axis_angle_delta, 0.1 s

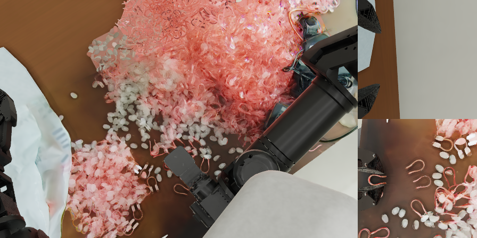R 164 -48 15, 0 0 -100, 11 -99 1, 20. L 590 218 268, 94 -16 -29, -16 -99 2, 92. Camera 186 20 1069, 17 -12 -98, -57 -82 0

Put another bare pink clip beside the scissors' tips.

right position: 0.0 0.0 0.5; rotation: 0.89 0.31 0.32 0.1; gripper: 1.9
